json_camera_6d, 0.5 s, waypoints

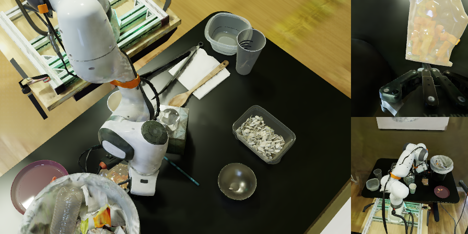R -130 247 1172, -23 61 76, 68 -46 57, 0. Camera 1168, 0 -46 -89
{"arm": {"position": [-0.130, 0.247, 1.172], "rotation": [-0.696, -0.647, 0.311, 0.680, -0.457, 0.573], "gripper": 0.000}}

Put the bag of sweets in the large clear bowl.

{"arm": {"position": [-0.162, 0.208, 1.187], "rotation": [-0.685, -0.645, 0.339, 0.701, -0.457, 0.547], "gripper": 0.000}}
